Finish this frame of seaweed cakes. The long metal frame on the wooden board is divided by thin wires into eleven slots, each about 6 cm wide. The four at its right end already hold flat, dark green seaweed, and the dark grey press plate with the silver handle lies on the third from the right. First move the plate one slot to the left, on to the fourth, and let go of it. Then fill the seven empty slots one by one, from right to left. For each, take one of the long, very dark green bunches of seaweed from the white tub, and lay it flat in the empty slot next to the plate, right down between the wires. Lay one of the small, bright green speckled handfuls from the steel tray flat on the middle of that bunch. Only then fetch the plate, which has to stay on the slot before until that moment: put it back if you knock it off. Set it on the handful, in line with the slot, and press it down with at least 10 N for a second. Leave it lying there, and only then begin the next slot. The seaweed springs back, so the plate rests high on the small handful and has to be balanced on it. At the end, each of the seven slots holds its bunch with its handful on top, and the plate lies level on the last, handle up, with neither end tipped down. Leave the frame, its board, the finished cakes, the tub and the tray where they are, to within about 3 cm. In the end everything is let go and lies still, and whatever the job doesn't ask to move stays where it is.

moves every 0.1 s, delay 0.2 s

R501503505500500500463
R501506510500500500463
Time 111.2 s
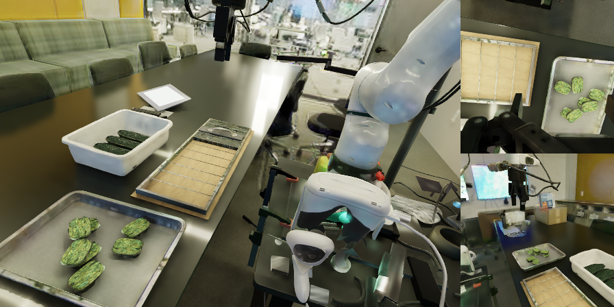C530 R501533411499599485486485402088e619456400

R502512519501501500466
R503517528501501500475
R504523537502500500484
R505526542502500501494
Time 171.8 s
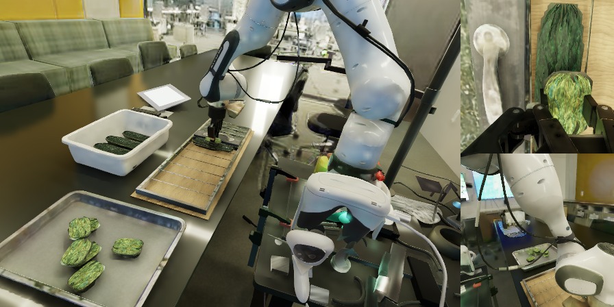C530 R499637509499600500471500404039e548487448

hold
R500498499
R501498499
R501499498
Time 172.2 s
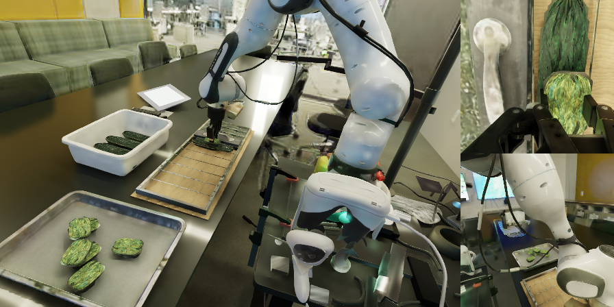C530 R498639510499600500472500404039e547488449

R501499498
R501499498
R501499498
R501499498
R501499498
R501499498
R501499499
R501499499
R501499499
R501499499
R501498499
R501498499
R501498499
R501498499500500500514
R501498499500500500509
R501498500500500500509
R501498500
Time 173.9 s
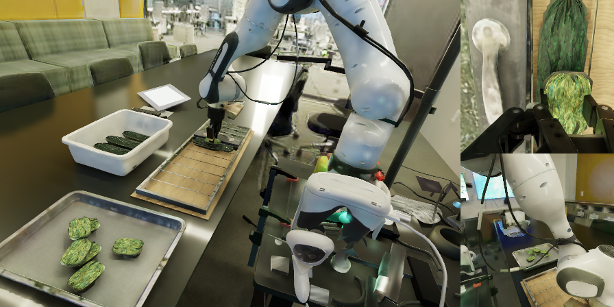C530 R498639510499600500472500404039e547488449

R501494500
R501489500
R501481501
R502474501
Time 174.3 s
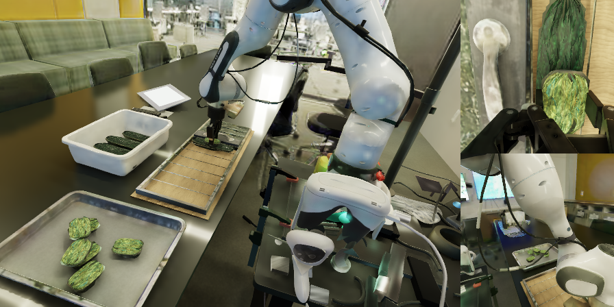C530 R498637510499600500472500404048e548487448

R505476509
R508480516
R511488524
R512496529
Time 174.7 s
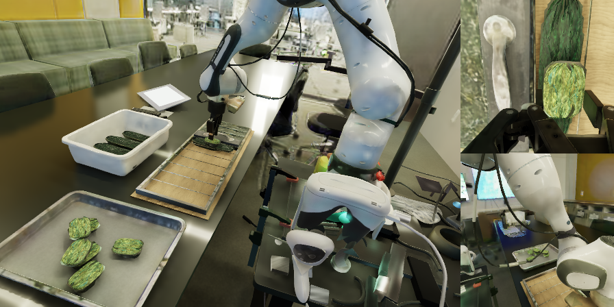C530 R498632511498600501471500404048e550484447

R511501533499500497500
R510504536
R505506529
R503515525
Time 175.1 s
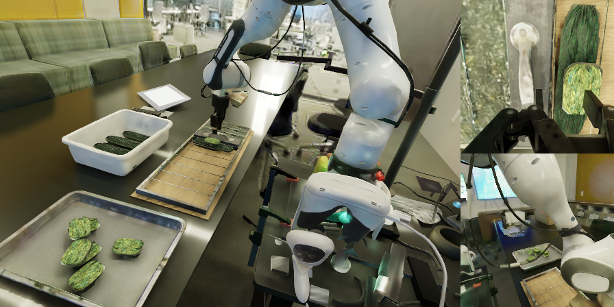C530 R502627518498600501470500405048e552483448

R502521522
R502524520
R501524517
R499523514
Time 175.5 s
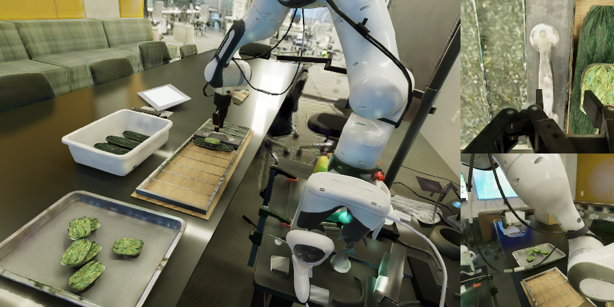C530 R503628523498600501470500405048e552484450

R498521512
R497520510
R496520510
R496520510
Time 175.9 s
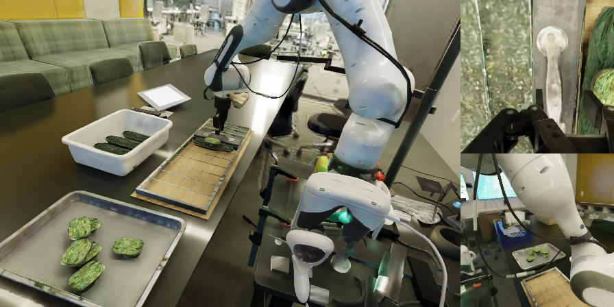C530 R504632524500600500470500405048e551487452

R496517510
R496515510
R495512510
R495511510
